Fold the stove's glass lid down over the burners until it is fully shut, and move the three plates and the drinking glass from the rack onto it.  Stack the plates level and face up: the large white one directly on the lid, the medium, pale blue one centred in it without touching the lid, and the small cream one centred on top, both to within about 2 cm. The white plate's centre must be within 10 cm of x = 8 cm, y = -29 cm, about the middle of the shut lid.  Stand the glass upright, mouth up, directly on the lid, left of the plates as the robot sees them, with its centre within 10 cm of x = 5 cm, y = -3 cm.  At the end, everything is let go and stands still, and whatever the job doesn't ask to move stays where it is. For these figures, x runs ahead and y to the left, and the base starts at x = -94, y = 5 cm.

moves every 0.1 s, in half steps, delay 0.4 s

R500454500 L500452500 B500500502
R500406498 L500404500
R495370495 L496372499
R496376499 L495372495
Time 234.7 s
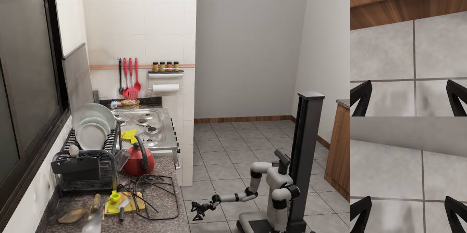C520 R534907786426567505487478597089e651853790 L554904644427564476488522597089e670853671

R499382504 L499378492
R498382500 L499376496
R496376499e471484502 L498372498e468480487
R496376497e464480500 L496372497
R496376499 L496372499
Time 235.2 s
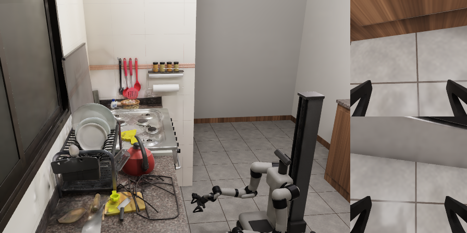C520 R534884785426567505486478597089e650852793 L554881645427565476488522597089e670852667

R496376497 L496372499
R497374495 L496368501
R497372495 L496370501
R497372495 L494370501501502504500
R495372505501498508500 L495368491
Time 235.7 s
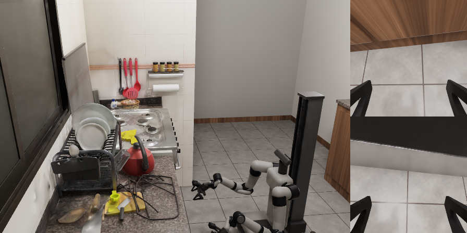C520 R534855786426567506487477597089e642846795 L555851644428565475487523596089e662845662

R499420508502502502500e487440516 L500420490e487432478
R500418502499498504500e490440513 L502412490498496502500e490436484
R502446498500500500500 L501444496
R499422496499496504500 L500418498
R501440496500500500500 L500438498
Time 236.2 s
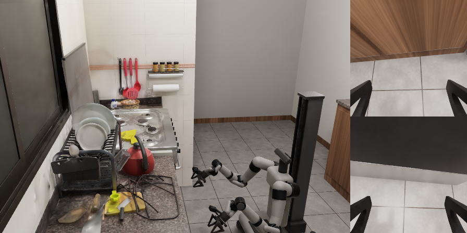C520 R533826785424565504487478597089e632831800 L553822645426563477489522597089e653830655

R499414496499498506500 L499410496500498502500
R503438494498500500500 L501434496
R499418496497498504500 L501414494
R500436498500502500500 L501436496
R498414498499498506500 L501412496498496502500
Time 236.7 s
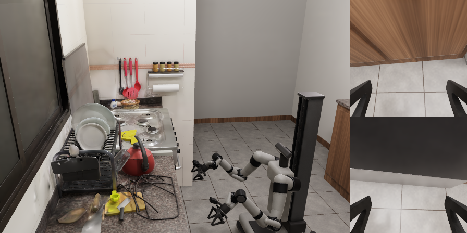C520 R533813786423564505487477597089e631819801 L553807645425562477488522597089e652817654

R500438498500502502500 L501436496
R498418498499498504500 L499416496499500504500
R500438498498502500500 L501436496500498500500
R498416500499498506500 L498412498499502504500
R502438498500502500500 L500436500500498500500
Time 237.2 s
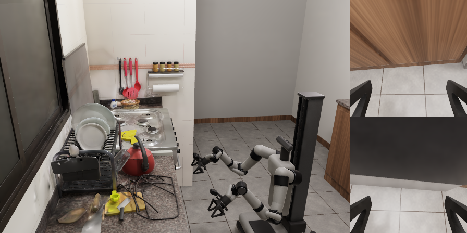C520 R533798785422563504487477596089e630806801 L553792645424560477488523597089e651803654

R502418498500502500500 L498412498499500504500
R501438496 L500434502502498500500
R500414498498502502500 L498412498499502504500
R502438500 L502434498500498500500
R500416500500502502500 L499412496499500504500
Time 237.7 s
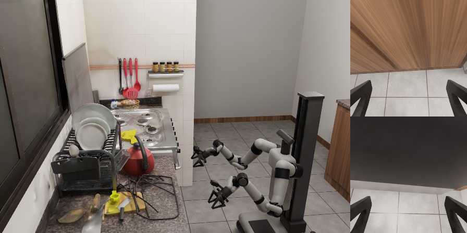C520 R532783785421561505488477596089e630793801 L552777644423559475487524596089e650790653

R501438496 L500434500502498500500
R500414498 L498412498499500504500
R502438498 L502436500500498500500
R501416496500500502500 L499414496499500504500
R502438498 L500434498502498500500
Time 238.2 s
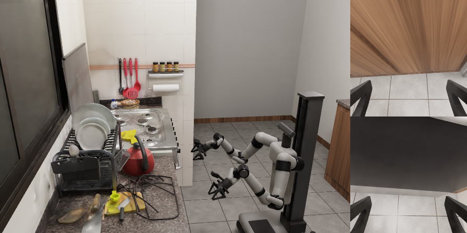C520 R532768785420560504488477597089e629780801 L552762644422557475487524596089e650777653

R500416498 L499412496499500504500
R500436498 L500436500502498500500
R500414498500502502500 L498414498499500504500
R502440500 L500436498500498498500
R500418502500502502500 L499414496500500502500
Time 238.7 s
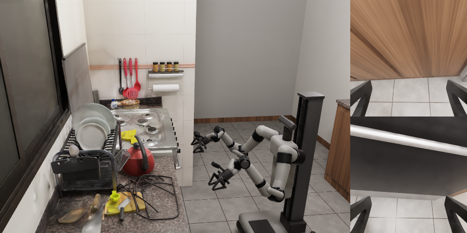C520 R531752785419558504488477597089e629766801 L551745644421555475486524596089e649762653

R500438500 L500436498502498500500
R500416500499502504500 L499410496499500504500
R502438500 L502436498500496500500
R500414500 L499416496499500504500
R500436500 L500436498502498498500
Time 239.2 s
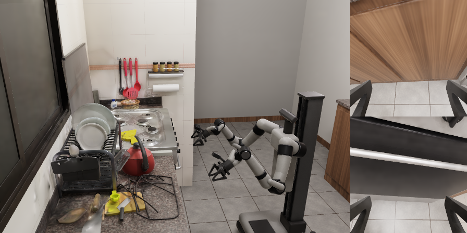C520 R531739785418557504489476596089e628754801 L551731644419554475487524596089e648750653

R498414500499500504500 L499414496500500502500
R500440500 L500434498502496500500
R500416502 L499412496499500504500
R500440500 L502440498500498498500
R500412500499502504500 L500416498500496500500
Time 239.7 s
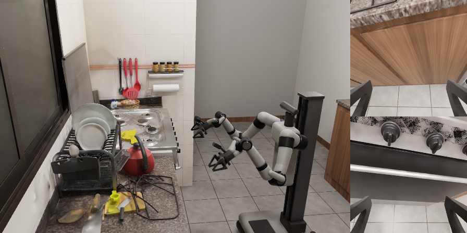C520 R531724784417555505489476596089e627740800 L551716644419552475486525596089e648736652

R500394500 L496388497499502506500
R500418502 L500412498502498500500
R500404500499502504500 L499404494499500504500
R502444498 L503444496503494496500
R500420500 L499420496500500502500
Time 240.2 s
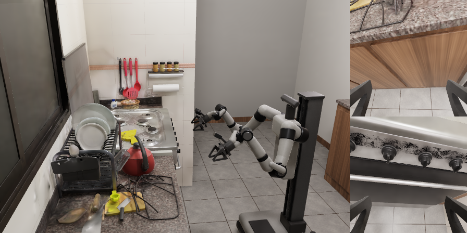C520 R530708784416554504489476596089e627727801 L550700644417550475486525596089e647722652

R500440500 L502438500502496498500
R500414498500500502500 L498414498500500502500
R502440498 L502436500502496498500
R500416500500502502500 L499414496500500502500
R500440500 L502438498502496498500
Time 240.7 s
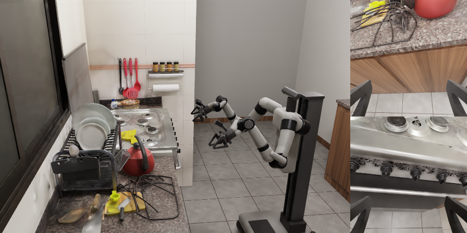C520 R530691784414551504490475596089e626713800 L550682644416548474485526596089e646707652

R500414500499502504500 L499412496499500504500
R502440500 L502438498500496498500
R500418500 L499414496500500502500
R500438500 L500436500502496498500
R500412502499502504500 L498414498500500502500
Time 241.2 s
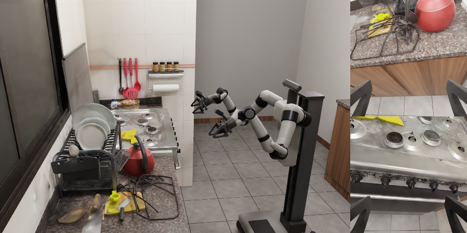C520 R530676784413550505491475596089e625699800 L549667644415547474485526596089e645693651

R500438500 L502438500502496498500
R500416502 L499414496499500504500
R500438500 L502438498502496498500
R498414498499500504500 L499414496500500502500
R500440500 L500434500502498500500
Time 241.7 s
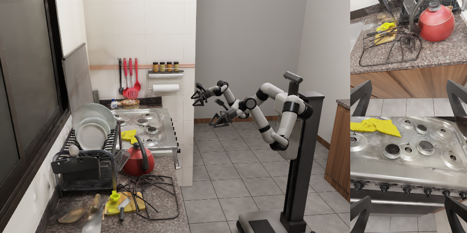C520 R529660784413548505492475596089e624685800 L549650644415545474485526595089e644678651

R500416500499500504500 L500410500
R498394500499500504500 L496388497499502504500
R498414500 L501414496500496500500
R500422498 L484436496499496504500
R500434500500500502500 L465464493501496506500
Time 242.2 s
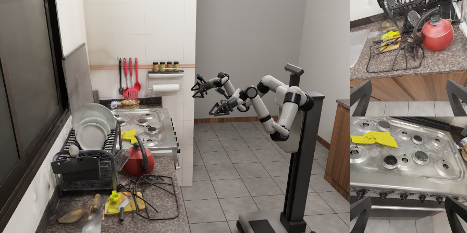C520 R529647784412547505492475596089e624673800 L549636644414544473484526595089e643665651

R500420500 L453460491498498510500
R500440500 L469470493499498508500
R472448498499502508500 L459456492496500512500e487468516
R443442491500502514500 L439440487496500516500e472464524
R427438487501500518500 L422444496497502518500
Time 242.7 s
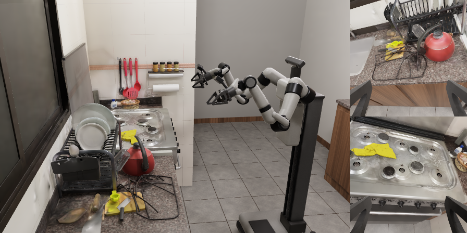C520 R528629784410544505492474596089e622658800 L544621643413540472482526595089e642651651

R427434485503498521500 L421436502497504520500
R427434487503500523500e475462468 L424432494495502519500
R427438485501500520500e472468455 L426432493495502519500
R445454477498496514500 L455456501498502512500e473476532
R467466481500496510500 L485480508e482500528
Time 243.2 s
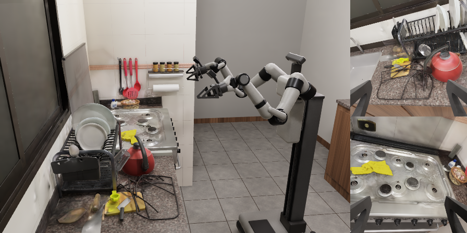C520 R517615783406535506496474596089e619646800 L530610639409528469477529593089e638643654

R478474486501498508500 L496498512
R481484489e490500470 L497506506
R486490488499498504500e491504468 L500506502
R488490486497496504500 L500504502
R486492496497500504500
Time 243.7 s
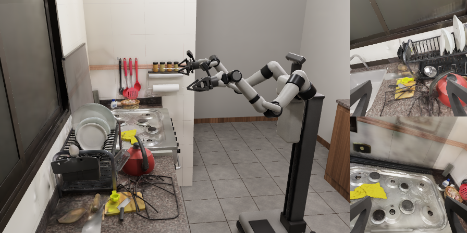C520 R504604782403522507501472596089e614638795 L519599638407516468474530592089e632635659

R488488498 Le494508511
R489484494499500506500 Le494508513
R493486495
R496494497e498504486
R498498498e498506486
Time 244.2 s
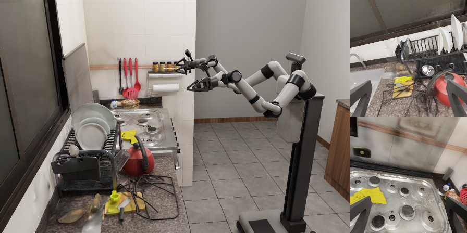C520 R500602780402520506500471596089e613637790 L519600638407518469475529592089e632635659

R501500494 L501498496
R501500496
hold
hold
hold
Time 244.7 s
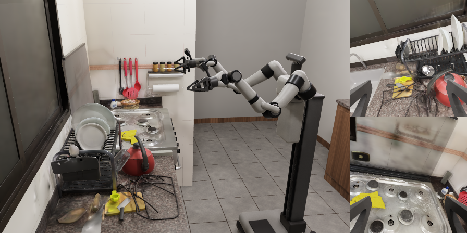C520 R499599780402517507502471596089e612637788 L519600638407517469475529592089e632636661

hold
hold
hold
hold
hold
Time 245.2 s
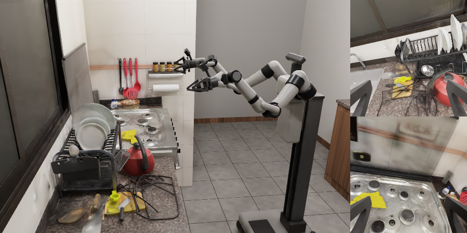C520 R499600780402517506501471596089e612637788 L519600638407518469475529592089e631636661

B504503495
B509506491
B513508487
B516510485
B516510485
B516511485
B516511485
B516511485
B517511484
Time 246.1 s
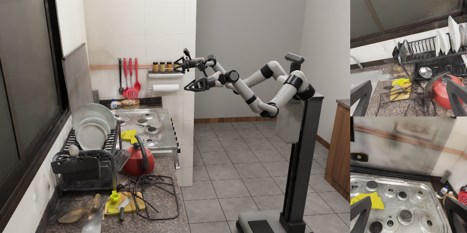C520 R497600782402517508503472596089e611637788 L514600640406518471477529593089e627636660

B517511485
B517510485
B516510485
B516510484
B516511484
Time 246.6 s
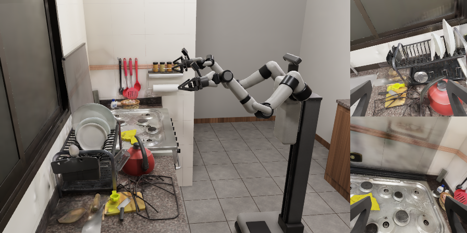C520 R495600785402517512507472596089e608637787 L506600643405518475480529594089e620636659

B516511484
B516511485
B516511485
B516511485
B517511485
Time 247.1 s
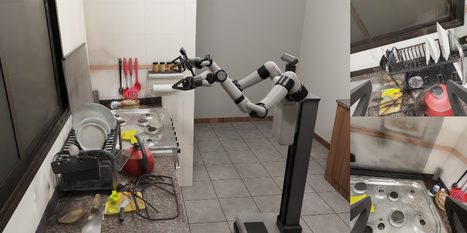C520 R492600790403517516511472595089e606637787 L498600647404518479484529595089e612636658

B517511485
B517511485
B516511485
B516511485
B516511485
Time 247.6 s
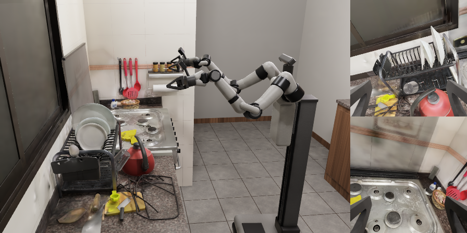C520 R490600794403517520515472595089e603637786 L490600651403518483488529595089e604636657

B516511485
B516511484
B516510484
B516510485
B517510485
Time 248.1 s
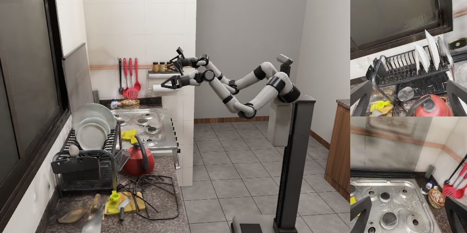C520 R488600798404517524519472594089e601637785 L482600655402518486492529595089e597636657

B517511485
B517511485
B516511485
B516511485
B516511485
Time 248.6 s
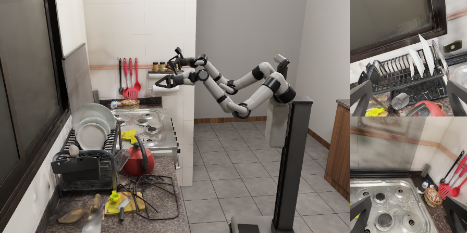C520 R486600802405517528522472593089e598637785 L474600660402518490496529596089e589636657

B516511485
B516511485
B516511485
B516511485
B516511485
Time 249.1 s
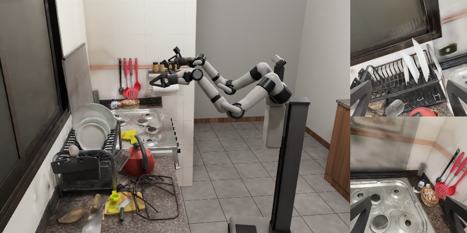C520 R484600806407517532526472592089e595637785 L467600665402518494500529596089e581636657

B516511484
B516511484
B516511484
B516511485
B516511485
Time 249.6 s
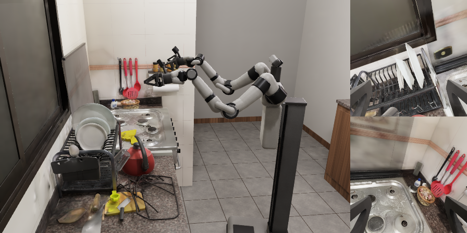C520 R482600811408517535530472591089e593637785 L459600670402518498503529596089e574636658

B516511485
B517511485
B517511485
B517511485
B516511485
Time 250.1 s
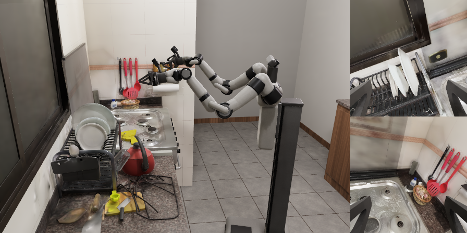C520 R481600815409517539533472590089e590637785 L452600675402518502507529596089e566636659

B516511485
B516511485
B516511485
B516511485
B516511484
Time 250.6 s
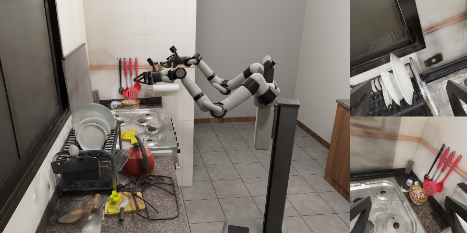C520 R479600820411517543537472588089e588637785 L445600681402518506511529595089e558636660

B516511484
B516511485
B516511485
B516511485
B516511485
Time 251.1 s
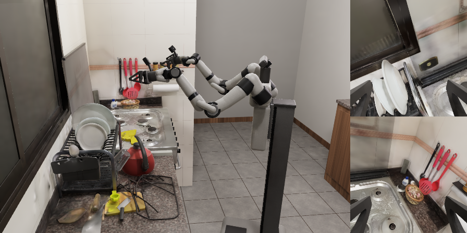C520 R478600824413517546541472587089e585637785 L439600687402518510515529595089e551636661

B516511485
B516511485
B516511485
B516511484
B516511485
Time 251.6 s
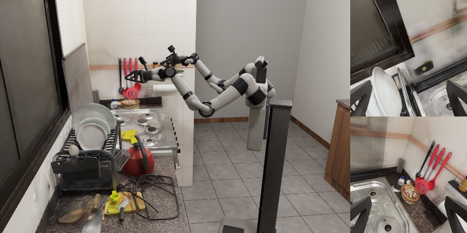C520 R477600829415517550544472585089e583637786 L432600693403518514519529594089e543636663

B516511485
B516511485
B516511484
B516511484
B516511485
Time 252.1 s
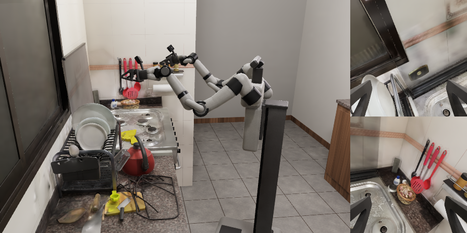C520 R477600834417517553547472583089e580637786 L426600700403518518523529593089e536636665

B516511485
B516511485
B515511485
B515511485
B515511485
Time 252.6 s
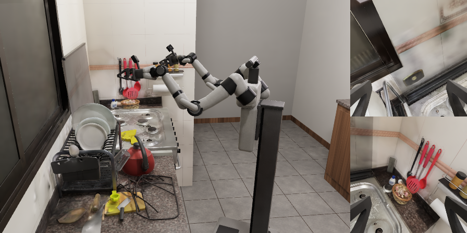C520 R476600838419517556551472581089e577637787 L420600707404518522526529592089e528636668

B516511485
B516511485
B516511484
B516511484
B516511485
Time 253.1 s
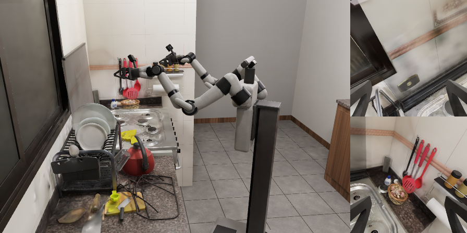C520 R476600843421517560554472579089e575637787 L415600714405518526530529591089e521636670

B516511485
B516511485
B516511485
B516511485
B517510485
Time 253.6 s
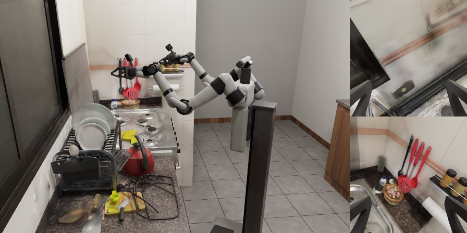C520 R476600847424517563557472577089e573637788 L409600721406518530534529590089e514636673

B517510485
B517510484
B517510484
B517510485
B516510485
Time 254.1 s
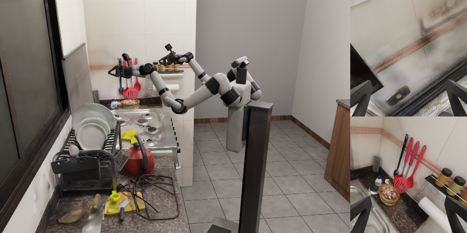C520 R476600852426517566560472575089e570637788 L404600728407518533537529588089e507636676

B516510485
B516510485
B517510485
B517510485
B517510485
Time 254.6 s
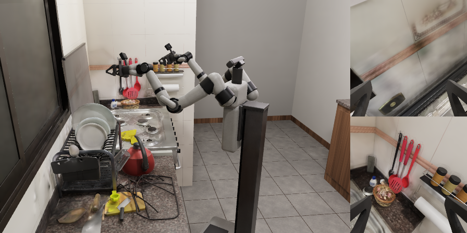C520 R476600856429517569563472572089e568637789 L400600736409518537541529587089e500636680

B517510484
B517510484
B517510484
B517510485
B512507490
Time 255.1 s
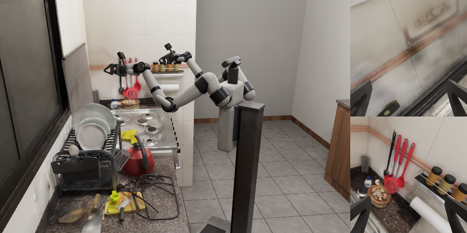C520 R476600861432517571566472570089e565637790 L395600743410518541544529585089e493636684

B508505494
hold
hold
hold
hold
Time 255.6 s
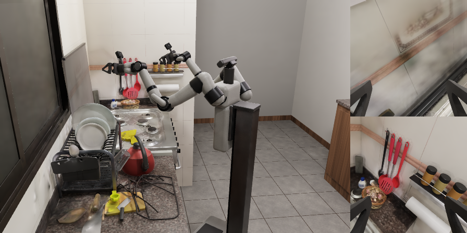C520 R477600865435517574568472567089e563637791 L391600751412518544547529583089e487636687

hold
B505503500
B509505499
B513508499
B515509499
B516510498
B516510498
B512507499
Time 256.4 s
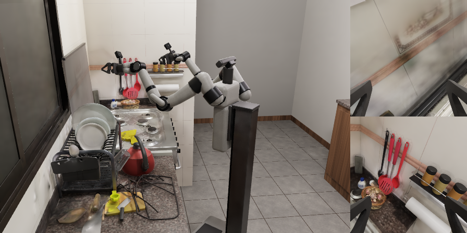C520 R476600866435517574569472567089e562637792 L390600752412518544548529583089e485636688

B508504499
hold
hold
hold
hold
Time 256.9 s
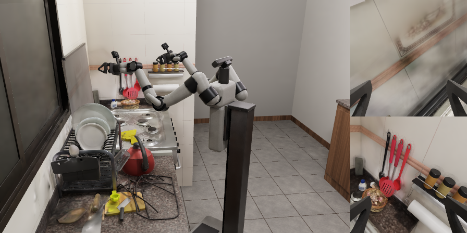C520 R471600866435517574569472567089e557637792 L385600753412518545548529583089e480636688

R491494472508490494500 L487494475503500500500
R482490441516482488500 L472492449506502501500
R482492441516482488500 L470492443
R482496446513484488500 L467492440504500502500
R482498439516482485500 L470490443506502501500
R480496440516482488500 L471490444
R483494443514482489500 L470490443506500501500
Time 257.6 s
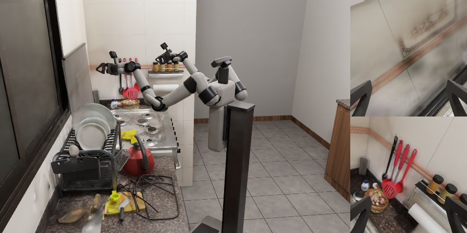C520 R469597860431514571563464569089e559638794 L381600748413517546549527583089e479637687

R479494438516482485500 L467494442507502500500
R480492440516482488500 L467498442
R483486440516482488500 L471500444504500499500
R482486436518480487500 L472496446506502501500
R479486438516482488500 L472498446506502501500
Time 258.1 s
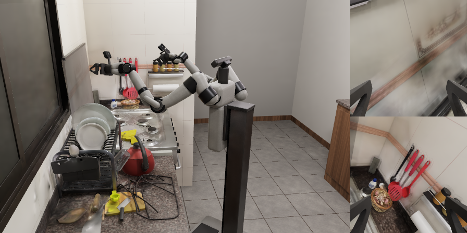C520 R464596846423513562548449571089e564637796 L375597736413514548550523584089e478636680

R481482442517484490500 L476502448507502500500
R481484434519482488500 L478502447508502501500
R482486439517482490500 L479502451507500500500
R484482442518482491500 L480504453507502500500
R481482437520480487500 L481502452510504500500
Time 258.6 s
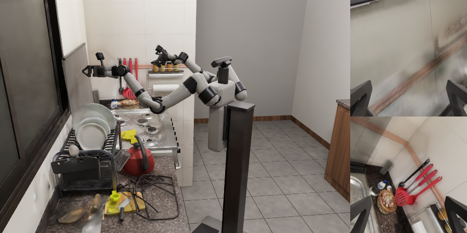C520 R459595831415515551531436570089e568632799 L368597723414512549551519584089e477636674

R482486439517482490500 L483502450508502501500
R483480440518484491500 L484506452507502500500
R482484436519482488500 L484506452510502500500
R483490440516482488500 L484504452507500500500
R484482442517482490500 L483504453507502500500
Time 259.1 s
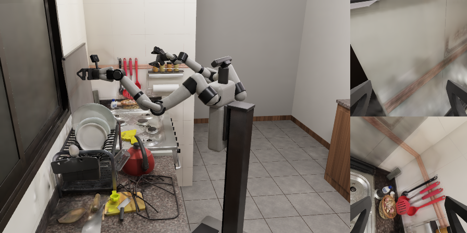C520 R454593816410517539513424563089e571624800 L364597711415508552552513584089e477636670

R481486437520480487500 L483502450510504500500
R481488442517482490500 L483500450510500500500
R484482445517484490500 L485500454508502501500
R481486437519482488500 L484500452510504503500
R483488440517484490500 L484498452508502501500
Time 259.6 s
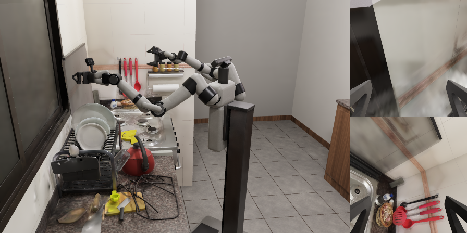C520 R450590801406521527497415553089e571616799 L360599701416505554554507584089e477637666

R482486439517482490500 L491496472
R478488434518480487500 L500494493
R482488439516482488500 L503486498
R482484436517482490500 L500488497
R480488433519482489500 L499490496
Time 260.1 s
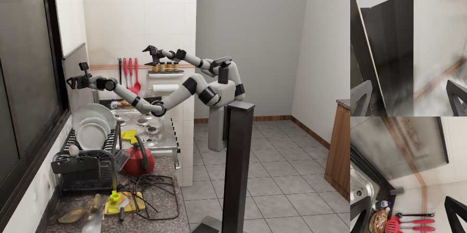C520 R446587787405526517482409538089e569607797 L356602690417502555555501583089e477635663

R481492437517484490500 L500490497
R481488434517482490500 L500490497
R482490439516482488500 L500494497
R483490440514482489500 L500496497
R490494460511488494500
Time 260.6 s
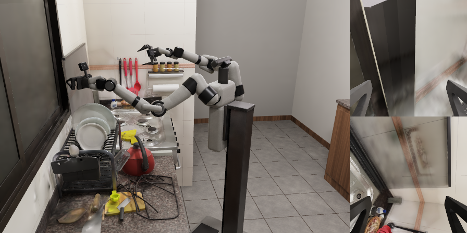C520 R441585772406535507468408521089e565599793 L356602690417501556556501583089e477635663

R491498472509492496500
R490502473508492494500
R490498470508492494500
R493496468508492494500
R495498476506494495500
